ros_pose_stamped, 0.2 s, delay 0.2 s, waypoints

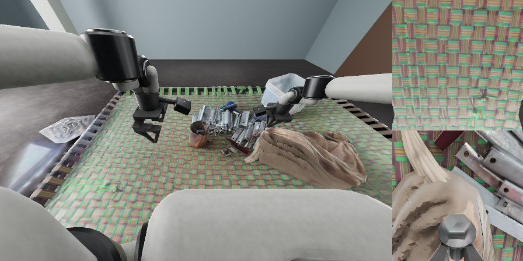R 490 -289 231, 10 2 -99, 99 2 10, 10. L 344 184 348, -2 1 -100, -100 0 2, 89. Base. Camera 63 62 633, 69 -1 -72, 0 -100 1
right_pose: {position: {x: 0.4900, y: -0.2891, z: 0.2312}, orientation: {x: 0.697, y: 0.715, z: 0.042, w: 0.030}}
right_gripper: {position: 0.0101}
left_pose: {position: {x: 0.3445, y: 0.1841, z: 0.3485}, orientation: {x: 0.706, y: -0.708, z: -0.008, w: 0.003}}
left_gripper: {position: 0.0891}
base: {forward: 0.0000, left: 0.0000, turn_left: 0.000}

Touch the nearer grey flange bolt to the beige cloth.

right_pose: {position: {x: 0.5102, y: -0.1791, z: 0.2312}, orientation: {x: 0.688, y: 0.723, z: 0.050, w: 0.038}}
right_gripper: {position: 0.0000}
left_pose: {position: {x: 0.3452, y: 0.1840, z: 0.3493}, orientation: {x: 0.705, y: -0.709, z: -0.007, w: 0.002}}
